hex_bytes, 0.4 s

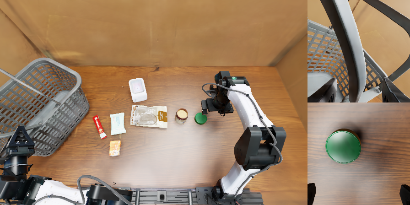R 291 737 336, 0 100 -1, 100 0 2, 92. L -465 525 164, -31 -5 95, 77 -60 21, 47. Camera 858, -1 88 47, 100 1 0

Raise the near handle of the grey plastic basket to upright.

8008008008008008001937F98027FE8107F57F387B
